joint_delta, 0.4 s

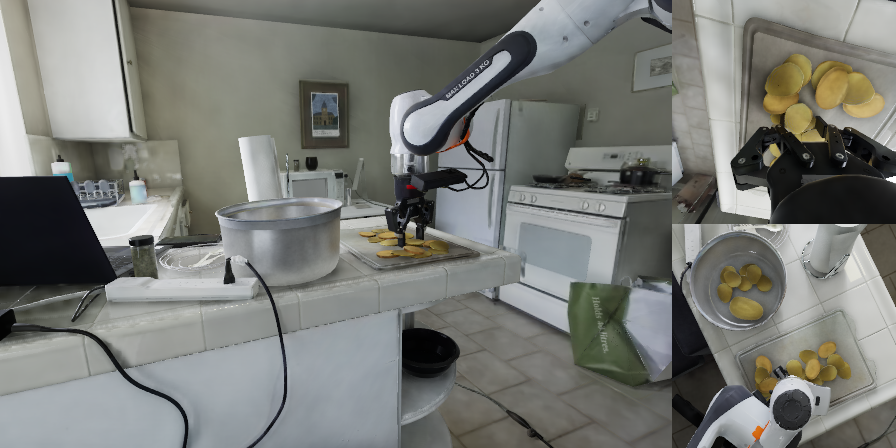R joints -1 24 -1 -102 -5 126 16, 652 -35 18, 0 -6 -100, 27 96 -6, 57. Camera 219 692 243, 67 -71 -21, -73 -68 -3

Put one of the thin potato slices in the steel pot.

R501486499471497515502478
